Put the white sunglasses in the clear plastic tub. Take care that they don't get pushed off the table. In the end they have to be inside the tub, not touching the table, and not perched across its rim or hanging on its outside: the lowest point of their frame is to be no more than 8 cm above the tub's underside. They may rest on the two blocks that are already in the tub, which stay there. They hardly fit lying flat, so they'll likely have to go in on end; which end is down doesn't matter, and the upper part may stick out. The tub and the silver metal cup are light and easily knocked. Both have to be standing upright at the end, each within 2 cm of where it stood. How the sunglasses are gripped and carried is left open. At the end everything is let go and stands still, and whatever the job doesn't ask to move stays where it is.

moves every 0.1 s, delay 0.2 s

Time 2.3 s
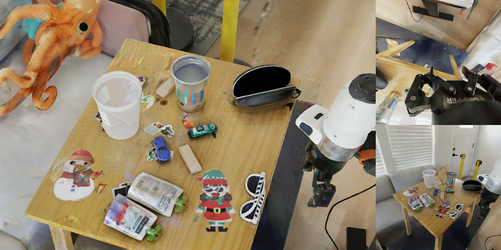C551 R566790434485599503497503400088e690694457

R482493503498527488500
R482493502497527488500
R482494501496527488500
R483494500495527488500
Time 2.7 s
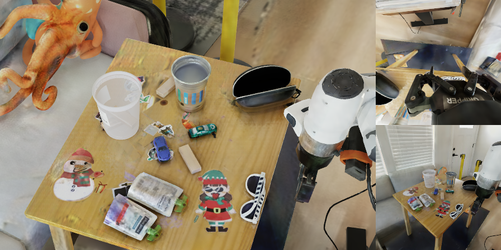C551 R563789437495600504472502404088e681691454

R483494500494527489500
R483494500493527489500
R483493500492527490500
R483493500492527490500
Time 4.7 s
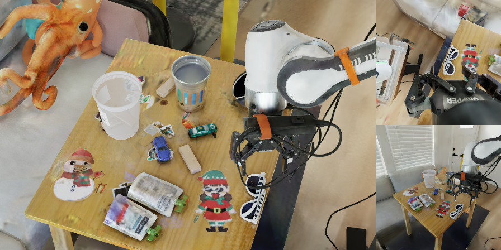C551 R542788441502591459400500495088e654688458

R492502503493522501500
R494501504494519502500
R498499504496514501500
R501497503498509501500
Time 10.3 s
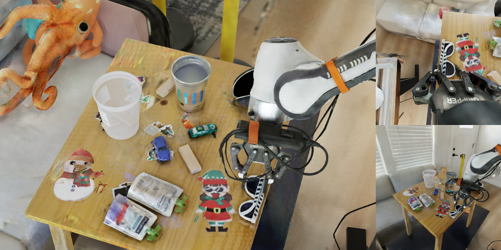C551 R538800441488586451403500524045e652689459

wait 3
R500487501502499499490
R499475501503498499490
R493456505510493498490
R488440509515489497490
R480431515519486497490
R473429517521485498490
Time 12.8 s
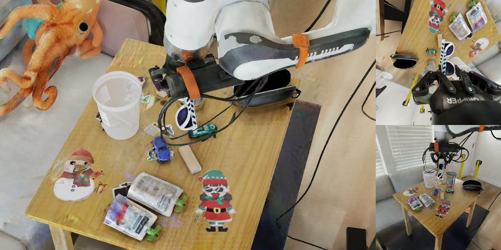C551 R494746471491597524406499467045e619699464

R450489522513485506490
R448490522513485507490
R450491520512485508490
R450493520512485508490
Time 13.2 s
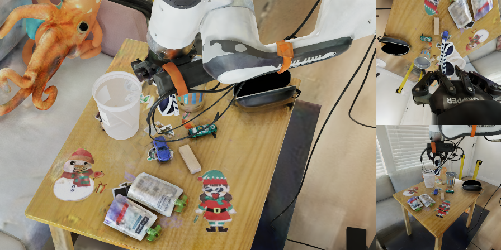C551 R484743478484592534410501456045e612703464

R452494519512485508490
R455495518512486508490
R464496512509488506490
R469496510508489506490
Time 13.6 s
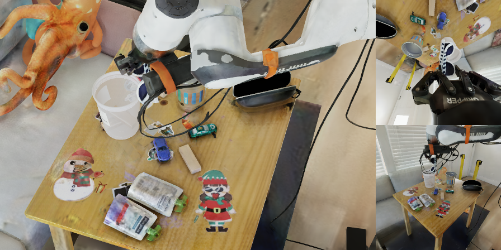C551 R471742485472586543416500445045e608707465

R473496508507490506490
R475496507507491505490
R478498507506491504490
R481499505506492504490
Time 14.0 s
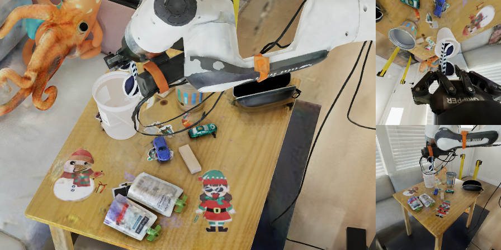C551 R465742488465582546420499441045e606708465

R482499505506492504490
R484500505505493503490
R485500505505493503490
R486500504505493503490
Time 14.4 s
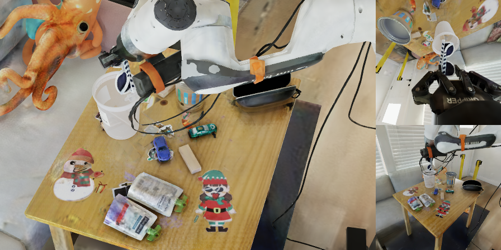C551 R461742490461579548422499437045e605709466

R489500503504494502490
R492500501503494501490
R493499500503495501490
R494498500502495501490
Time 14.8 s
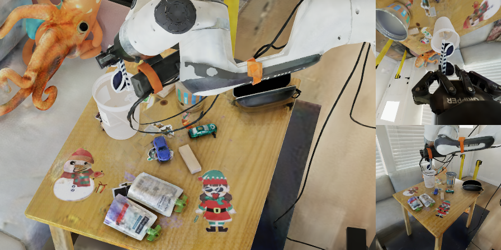C551 R458742491458577549423499436045e605709466

R494499500502495501490
R496500501502496501490
R498500502
hold
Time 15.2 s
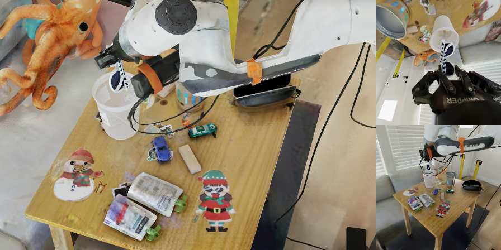C551 R457742491456576548426500433045e605709466

hold
R502498500
R502498499
R502498499
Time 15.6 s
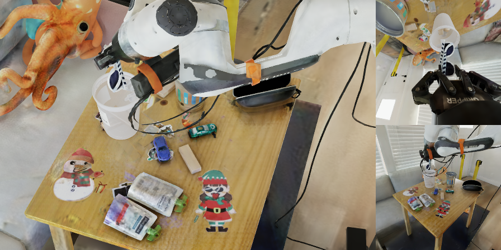C551 R456742491455575548427500432045e605709466

R502499499
R502499499
R502500499
hold
hold
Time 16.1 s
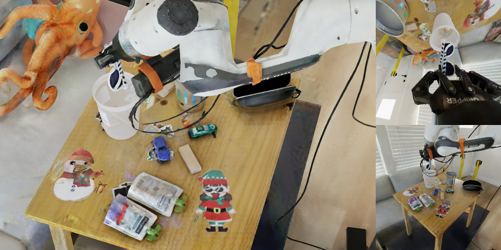C551 R457741491455575548427500432045e605709466

hold
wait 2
R500514502
R499528505
R499541506
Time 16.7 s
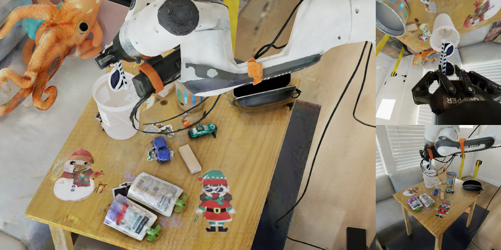C551 R457742491455575548427500432045e606709467

R499548507
R500548506
R500537505
R500530504
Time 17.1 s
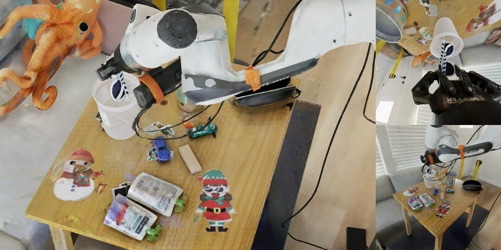C551 R457753492456576548427501431045e606709468

R499524503
R498521503
R498519503
R497516503
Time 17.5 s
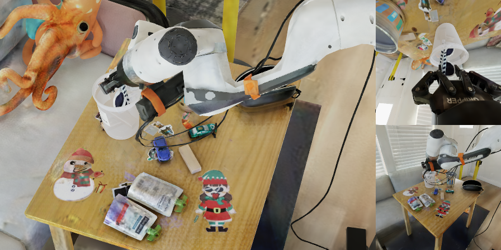C551 R457764493456576548428501431045e606709468

R497513503
R496511502
R495510502
R495510502
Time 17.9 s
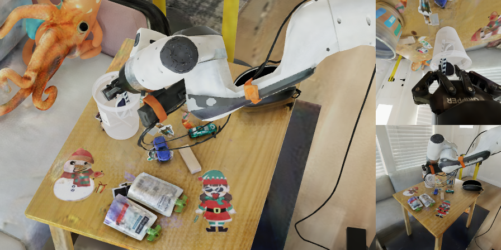C551 R458769493456576548427501431045e606709469

R494510502
R494508503
R494505502
R493503502
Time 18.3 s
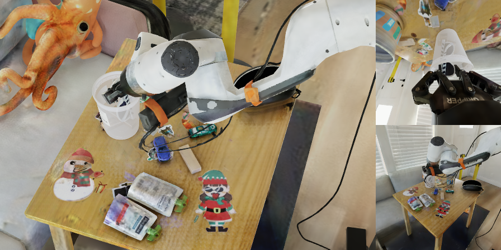C551 R458771493456576548427501431045e606709469

R493501502
R493501502
R493501502
R493501501
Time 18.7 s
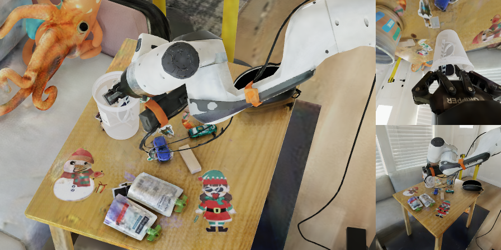C551 R458772493456576548427501431045e606709469

R494502500
R495501499
R495499499
R496498500
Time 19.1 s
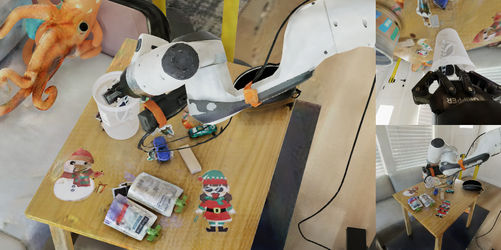C551 R458773494456576548427500432045e605709469

R497497501
R498498501
hold
hold
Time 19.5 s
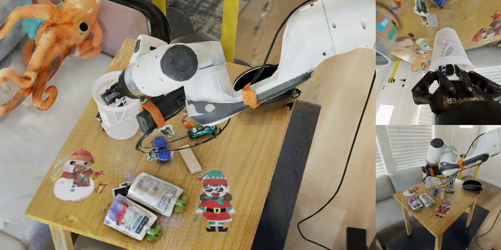C551 R457772494455575548427499432045e605710468

hold
R502501500
R502501500
R502500500
R502500500
R502500500
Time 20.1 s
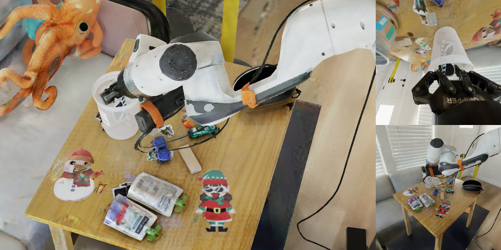C551 R456772494455575548427499432045e604710468

R502500500
R502500500
R502500500
hold
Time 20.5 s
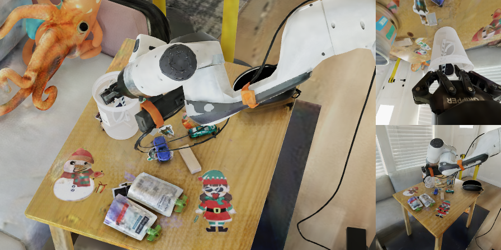C551 R456772494455575548426499432044e604710468

hold
hold
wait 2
R501499500500500499514
R501499500500500500513
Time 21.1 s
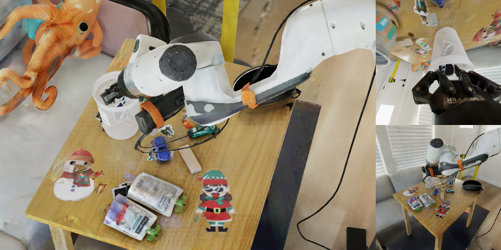C551 R457772494455575548426500432044e604710468

R500499500500500500513
R500500499499500500506
hold
hold
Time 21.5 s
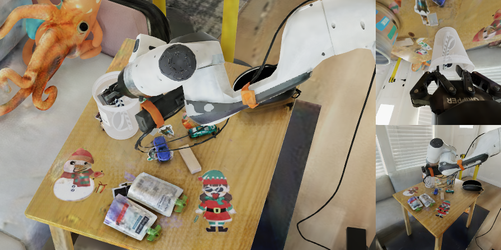C551 R457772494456575549426500432057e604710468

hold
hold
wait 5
R501489499
R502478499
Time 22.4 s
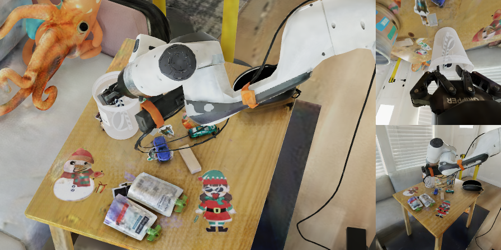C551 R457772494456575548426500432056e604710468

R505458496
R509441493
R513432489501500500532
R516430486501500500532
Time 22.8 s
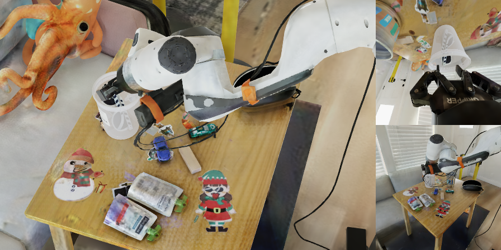C551 R457766493456576548426500432056e605709468

R512452489501500500529
R507475494500501500520
R503494499500501499511
R499504502
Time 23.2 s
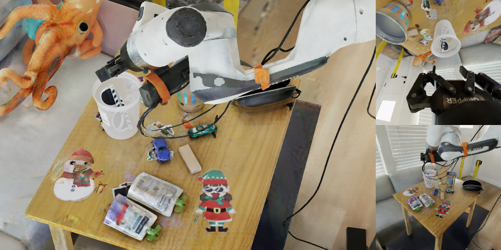C551 R460746489455575548427499432082e610705466

R498505502
R497504502
R497503501
R497501501
